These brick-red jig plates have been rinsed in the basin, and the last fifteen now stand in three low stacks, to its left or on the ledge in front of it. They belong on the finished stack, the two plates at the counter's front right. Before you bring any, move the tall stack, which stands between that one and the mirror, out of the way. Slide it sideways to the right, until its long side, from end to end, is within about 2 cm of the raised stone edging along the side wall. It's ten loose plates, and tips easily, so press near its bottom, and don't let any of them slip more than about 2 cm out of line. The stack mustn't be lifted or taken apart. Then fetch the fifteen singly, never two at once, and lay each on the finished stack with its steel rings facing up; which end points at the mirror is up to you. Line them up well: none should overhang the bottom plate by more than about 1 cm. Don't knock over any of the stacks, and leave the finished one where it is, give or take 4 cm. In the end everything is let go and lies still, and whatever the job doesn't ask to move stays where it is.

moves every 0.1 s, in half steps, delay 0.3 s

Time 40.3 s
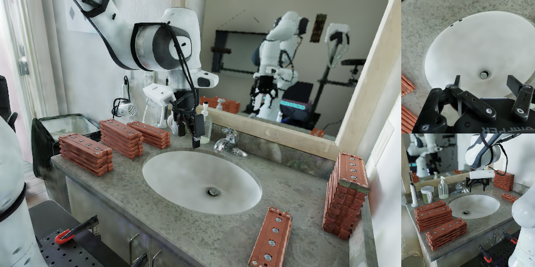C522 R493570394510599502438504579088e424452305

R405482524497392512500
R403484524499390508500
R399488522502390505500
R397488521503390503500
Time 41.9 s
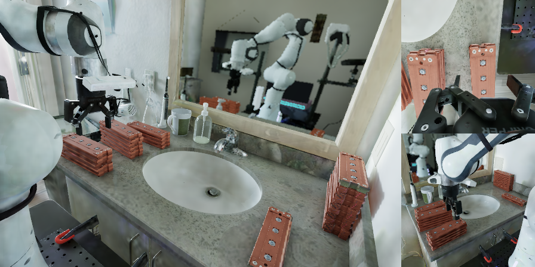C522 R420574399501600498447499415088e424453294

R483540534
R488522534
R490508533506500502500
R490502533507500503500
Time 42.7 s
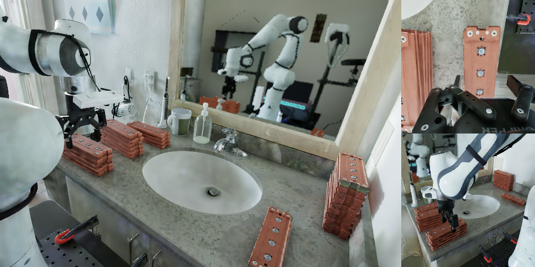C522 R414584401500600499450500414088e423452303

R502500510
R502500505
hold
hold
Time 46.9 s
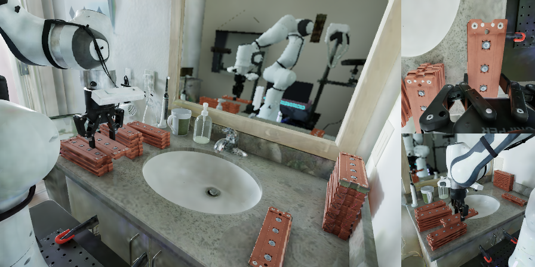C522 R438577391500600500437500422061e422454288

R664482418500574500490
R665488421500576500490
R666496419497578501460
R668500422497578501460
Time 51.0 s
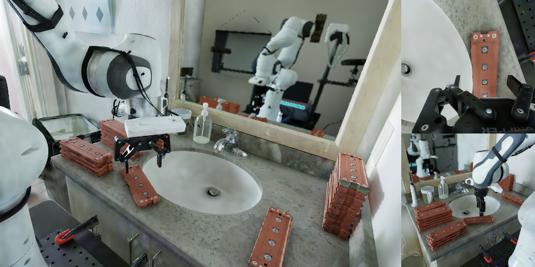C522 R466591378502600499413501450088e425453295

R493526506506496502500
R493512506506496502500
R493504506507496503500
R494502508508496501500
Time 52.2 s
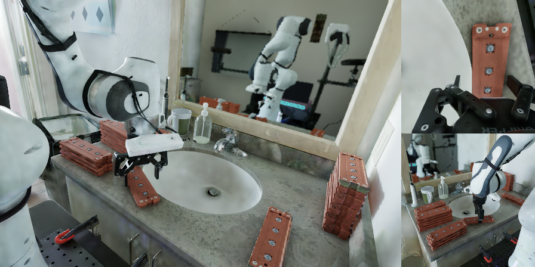C522 R465600379500600501415500447088e429452305

hold
R493500497
R488502493
R490502493500500500460
R492500494501502498460
R496498498501502498460
R498496499501502498460
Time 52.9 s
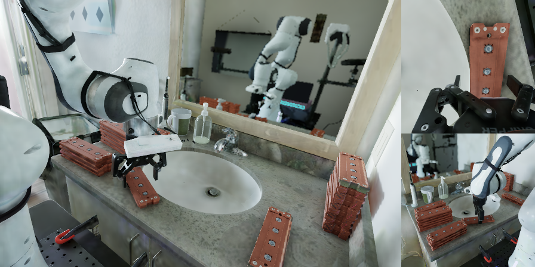C522 R464601378500600500415500447084e429452305

R498496499501502498460
R501494498501502498460
R501496498500502500460
R501496498500502500460
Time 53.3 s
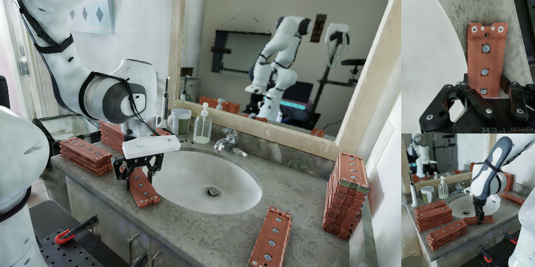C522 R463601378500600500416500446061e429452305

R500496500
R500496500
R502496501
R500496500
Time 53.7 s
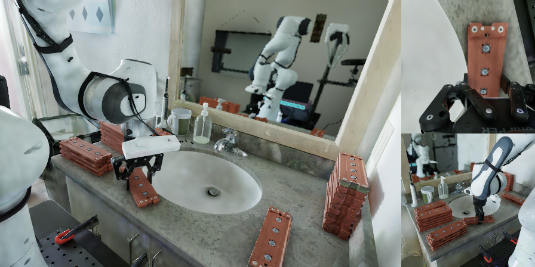C522 R463601378500600501415500447061e429452305

R505482498
R509470495
R535448480498502499490
R559430469500504500490
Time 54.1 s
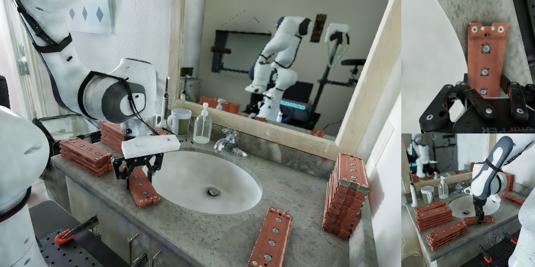C522 R463600378500600501415501447061e428452303

R602420450500518500490
R634416436500530500490
R657426424500548500490
R666438417498560499490
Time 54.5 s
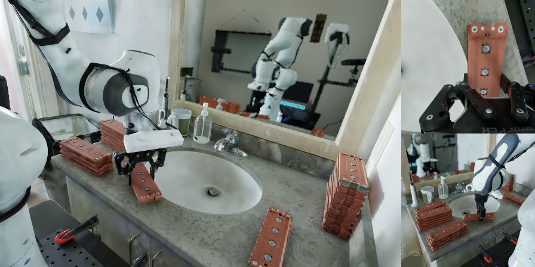C522 R468593375500600501412501452061e425453296

R672454415496570500490
R674466414493576501490
R676480415492580503490
R681494414491580505490
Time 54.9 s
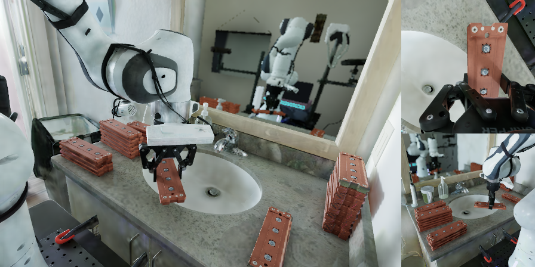C522 R491583364501600504402502480061e421454290

R684508416491580505490
R686518417491578507490
R678532424491560507490
R672544430491544507490
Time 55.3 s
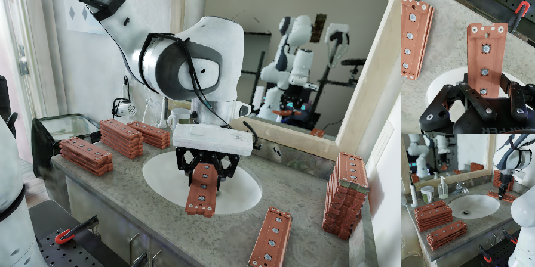C522 R515578350503600504402502522061e426453295

R648560444491526505490
R626572454491512505490
R594572469494502504490
R570570480495498502490
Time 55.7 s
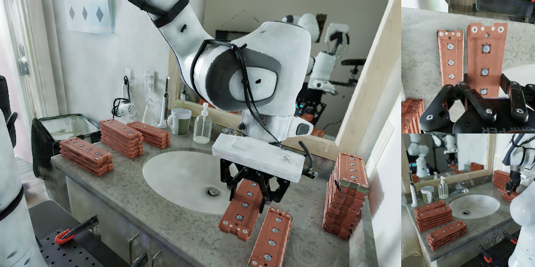C522 R537580339502600503413500549061e438453306

R549550488
R536532492498494499490
R530516496
R526508496
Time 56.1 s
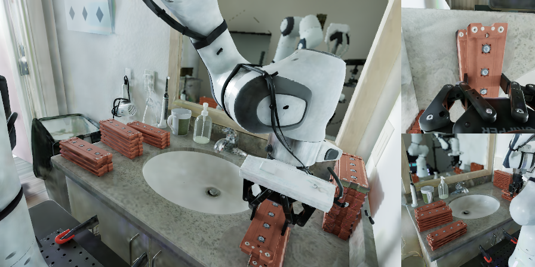C522 R545589336500600501415500552061e449456314

R526508496
R524508495
R520510493
R515510496
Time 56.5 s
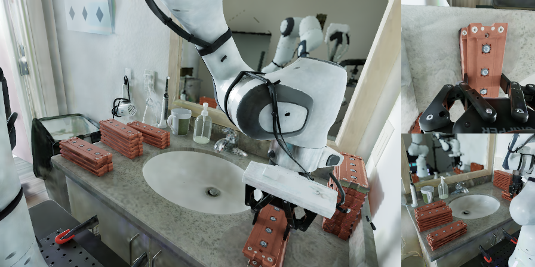C522 R547590336500600501414500551061e451457316

R508508497
R504504500
hold
hold
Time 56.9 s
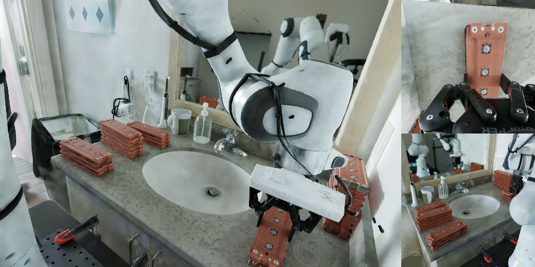C522 R549591335501600500413500550061e453457317

R497496501
R496496500
R496498500
R496498500
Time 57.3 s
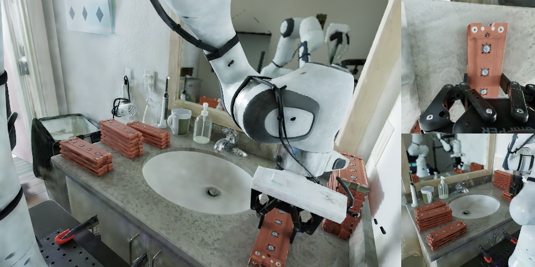C522 R550591335501600500413500550061e454458318

R496504500
R495512502
R495512502500500500514
R496512500500500500513
R496512500498500499513
R496510500498500499507
R494512499
R492512499
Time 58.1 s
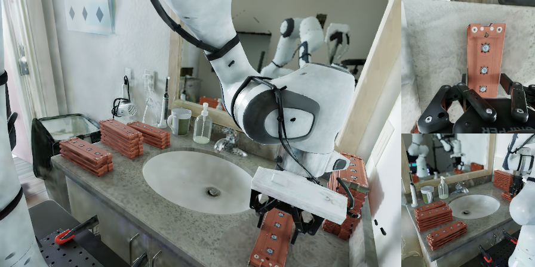C522 R550591335501600501413500550074e454458318

R492512499
R494510499
R496506500
hold
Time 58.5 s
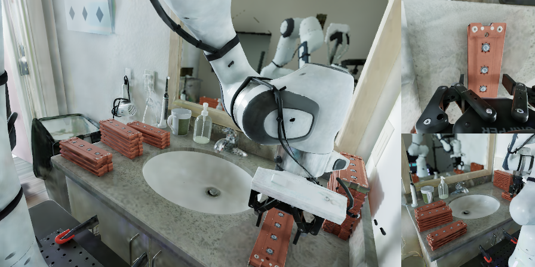C522 R550592335501600500413501550074e454458318

hold
R498486499500502500514
R496472500499502502514
R476448511499500502511
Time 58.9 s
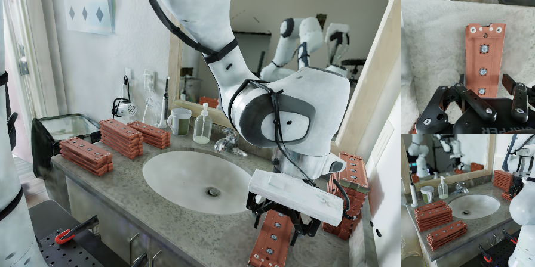C522 R549593335501600500413501549074e454458319

R456424520
R416410542501494503500
R383406559501488503500
R354416577502476501500
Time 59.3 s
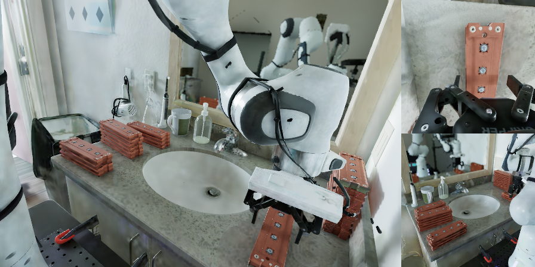C522 R548590336501600499413502549088e451457316

R341428586502466501500
R338442589502454501500
R338452587499444502500
R342462584499438502500
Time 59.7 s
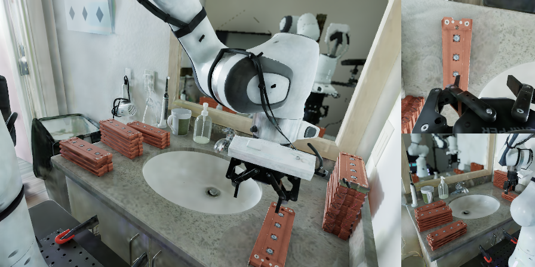C522 R533579349501600500408501539088e439453308

R347468582497432501500
R348476576498428499500
R348480570498428499500
R345484562498426499500
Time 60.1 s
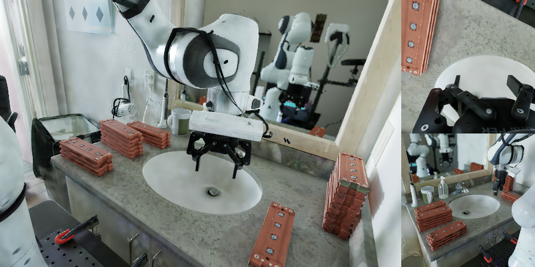C522 R510575366500600501401500510088e429452299

R344486555498426499500
R340490549498426499500
R338492543497428501500
R334498537497428501500
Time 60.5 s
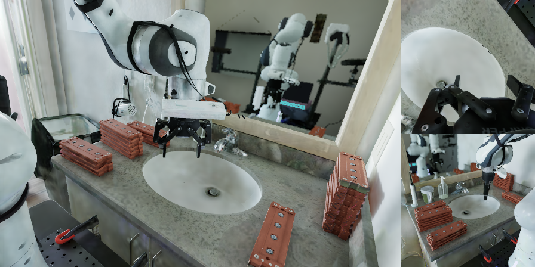C522 R487574379501600501404501473088e424453294

R332500532498428504500
R331506529498430504500
R333510528498434504500
R338516533499444502500
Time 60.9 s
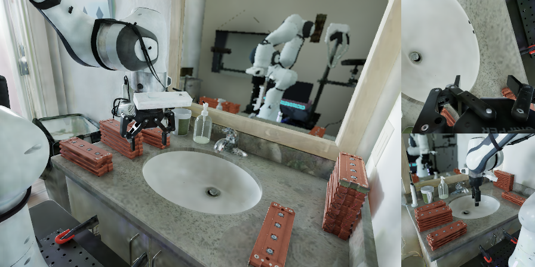C522 R462575388502600500420502440088e423454289

R340522538501454503500
R356532542501468503500
R368542543499478502500
R395552542497490501500
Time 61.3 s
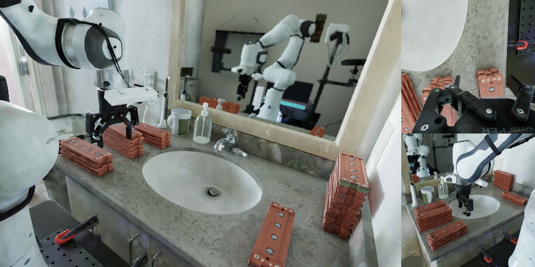C522 R436577393501600501442501418088e424454290

R415554542
R443550536
R463546530497504503500
R479530524497504503500
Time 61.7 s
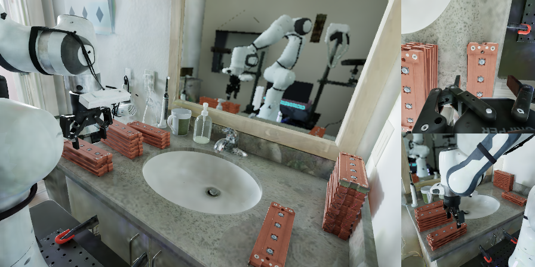C522 R418583398502600502452503412088e424453298

R486514518
R489502515
R490496513
R491494511
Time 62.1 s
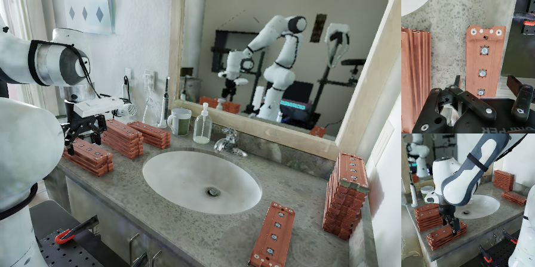C522 R415590400501600501452501412088e423452306

R491494511
R492496508
R496498505
hold
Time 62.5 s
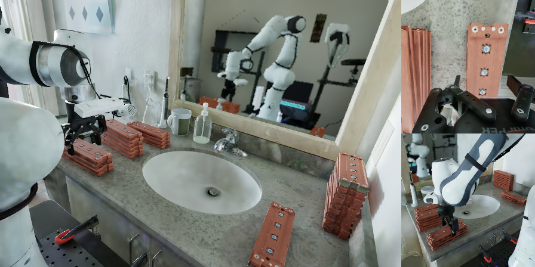C522 R414589401501600501451501413088e423452307

hold
R503500497
R504500495
R503498497
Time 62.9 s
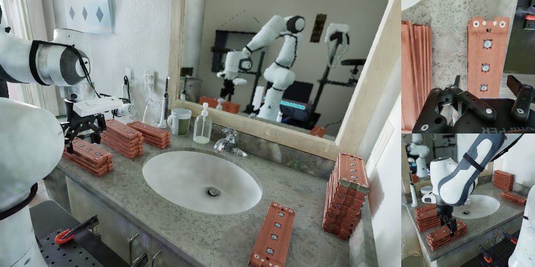C522 R413589402500600501451501413088e423452308

hold
hold
hold
hold
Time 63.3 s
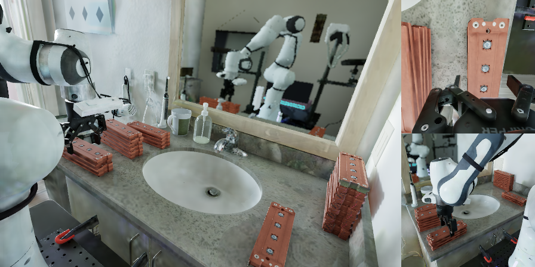C522 R413589402500600500450500413088e423452309

R501500498500500500460
R501500498500500500460
R501500498500500500460
R501498498500500500460
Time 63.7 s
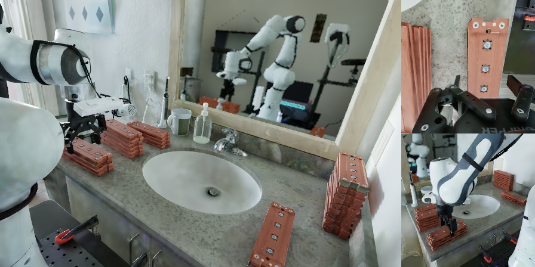C522 R414589402500600500450500413084e423452309

R501498498500500500460
R500500500500500500460
R500500500500500500460
R500498500500500500460
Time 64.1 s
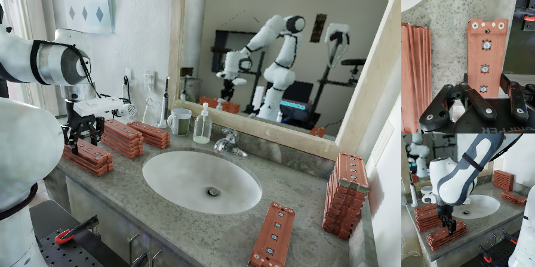C522 R414589402500600500450500413061e423452308

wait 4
R505486498
R511472494
R538456482
R565442471
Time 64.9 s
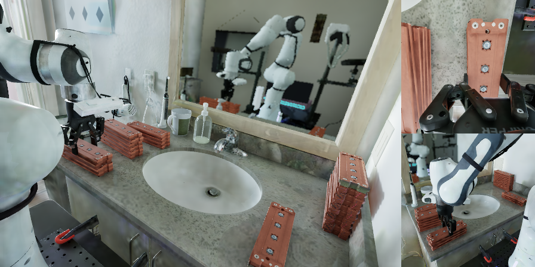C522 R414589401500600500450500413061e423452307

R605436454504508500490
R636438437504514500490
R658450420505526498490
R664460412505536498490
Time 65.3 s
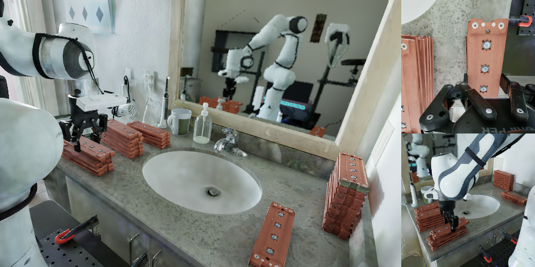C522 R420583399500600498447498415061e423452301

R663470409506550496490
R661476408506558496490
R661484410504566495490
R660488412503570497490
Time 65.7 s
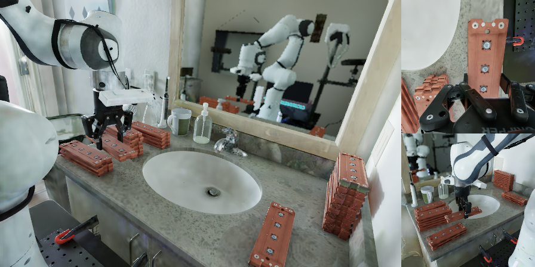C522 R445576388499600498431498427061e422454288

R660494416502572496490
R660498416500572496490
R663500420500574496490
R669502427498574495490
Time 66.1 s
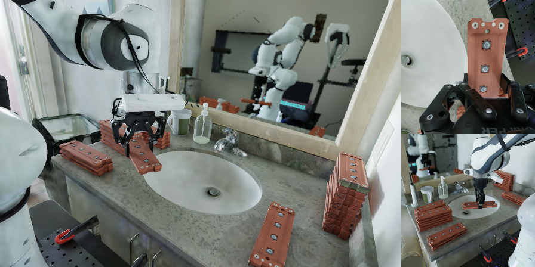C522 R469574375499600500410499457061e417456282

R674508429497574497490
R680514431497574497490
R684524431495572496490
R687530430493570497490
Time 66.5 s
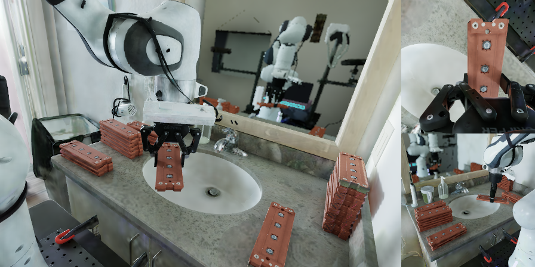C522 R492573362499600502400499494061e416455286

R689538431493562497490
R688542433494554498490
R678550440494538498490
R669556442494528498490
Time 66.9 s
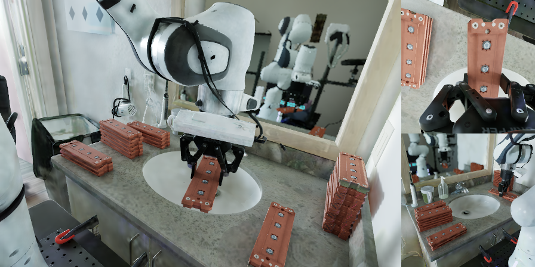C522 R516574350499600502405499531061e425453296

R647562452494514498490
R627566459494504498490
R594564473
R569558482497496497490
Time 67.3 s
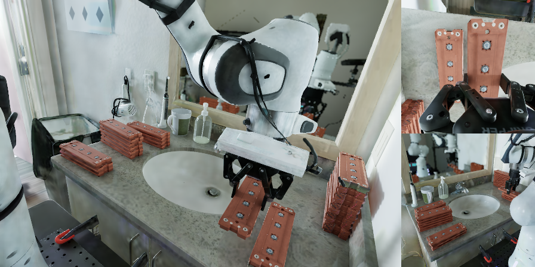C522 R538579340499600502413498549061e440454307

R546540489498494495490
R534522493498494495490
R527510494500496496490
R523502497501496494490
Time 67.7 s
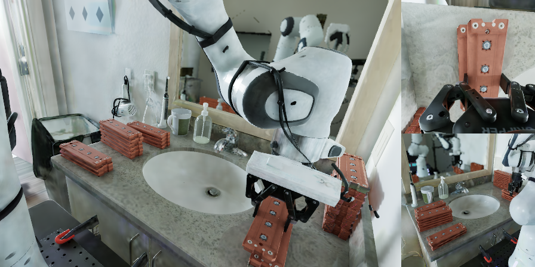C522 R547588337498600500413498550061e450456316

R521502496501496494490
R519502495501496494490
R516504494
R511504496
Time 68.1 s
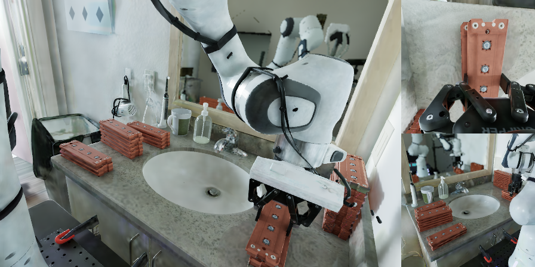C522 R548588337499600500413499549061e452457317

R505504498
R502502501
hold
hold
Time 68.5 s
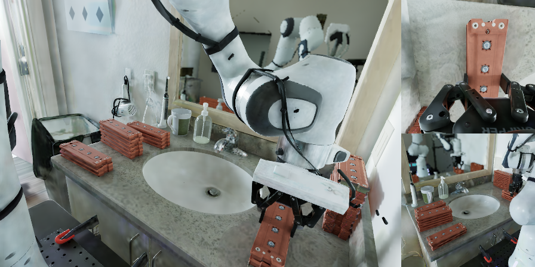C522 R550589336501600500412500548061e453457317

hold
hold
hold
hold
hold
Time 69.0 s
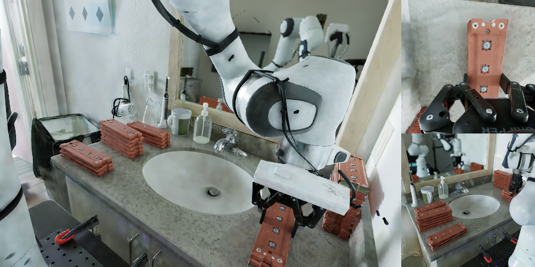C522 R550589336501600500412501548061e453457318

R500500500500500500514
R500500500500500500513
R500500500499500502513
R498500499499500502507
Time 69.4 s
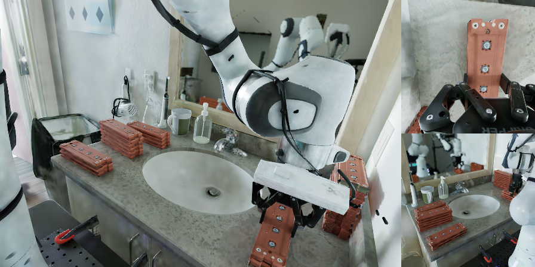C522 R550589336501600500412501548061e453457318

R496502498
R494504499
R494504499
R494504499
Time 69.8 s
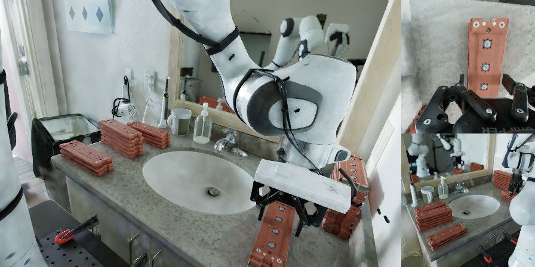C522 R551588337501600500412501548074e453457318

R494504498
R496502498
hold
R496488500500500500514
R494474504500500500514
R472452514500500500511
R450434526
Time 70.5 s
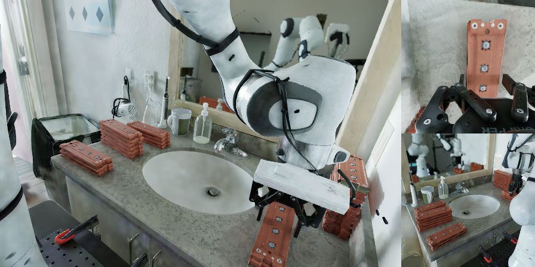C522 R550589336500600500412500548077e452457318

R413424545499494497500
R380422562500488496500
R353434578502476496500
R341444586502466496500
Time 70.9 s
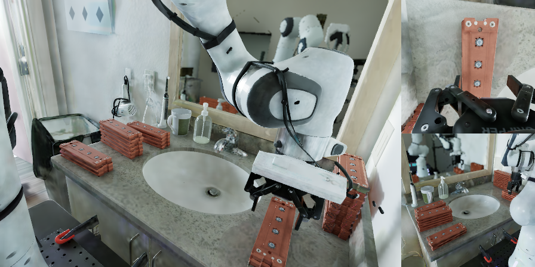C522 R546583340499600499411499546088e448456314

R338456589502454496500
R342466589501446494500
R345474586501440494500
R347480582501434494500
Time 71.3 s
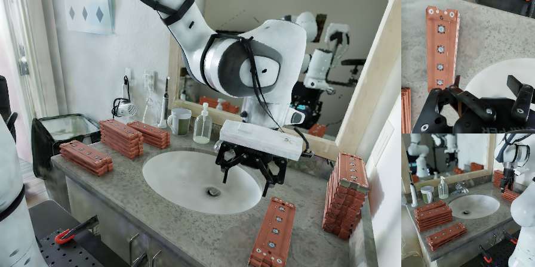C522 R526575355498600500405498531088e436453306

R348486574501430494500
R349490568501428494500
R346494560501426494500
R344496555501426494500
